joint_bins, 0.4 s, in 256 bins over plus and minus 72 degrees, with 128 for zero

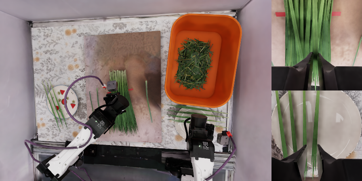R joints 2 87 56 -56 23 91, 262 -328 64, 6 -40 -91, -100 -3 -5, 21. L joints -39 113 97 -60 -14 -51, 330 62 99, 32 5 -95, 25 -97 3, 6. Camera 477 -119 872, -10 14 -99, 9 -98 -15

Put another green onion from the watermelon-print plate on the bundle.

128 130 128 128 128 128 64 128 127 127 129 128 128 15
